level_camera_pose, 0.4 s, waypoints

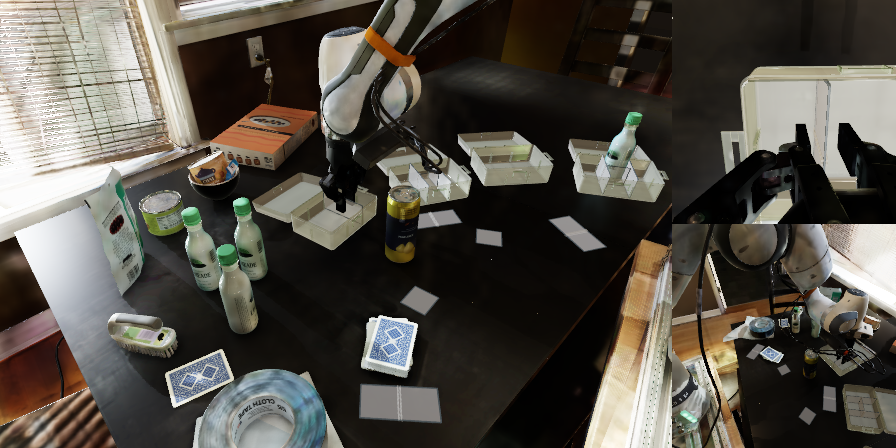R 3 503 742, -2 100 4, -63 2 -78, 28. Camera 546, -2 60 80, 100 3 0
R501626435498600504437502422028

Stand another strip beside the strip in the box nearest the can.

R500623436498600505437503422028
